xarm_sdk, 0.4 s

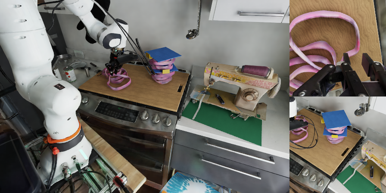R 442 260 186, -6 32 -95, -100 2 7, 28. Camera -78 -518 646, 59 56 -59, 68 -73 -2
arm.set_servo_cartesian([441.8, 259.9, 185.8, 175.7, 18.4, -92.7])
arm.set_gripper_position(274)

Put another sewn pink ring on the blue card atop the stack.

arm.set_servo_cartesian([421.6, 274.3, 169.9, 176.7, 22.2, -91.0])
